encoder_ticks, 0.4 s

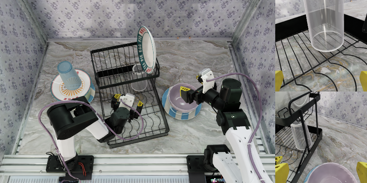R joints 2 41 33 -14 -31 -11, 270 -207 242, 77 55 -32, 57 -82 -1, 82. L joints -59 105 23 61 -38 -7, 290 51 67, 92 -27 -29, -31 -94 -12, 92. Camera -186 3 947, 51 1 -86, 0 -100 -1
2072,2512,2428,1888,1693,1925,82,1381,3244,2304,2745,1613,1969,92

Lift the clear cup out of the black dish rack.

2072,2512,2428,1888,1693,1925,82,1386,3251,2326,2834,1620,1961,93
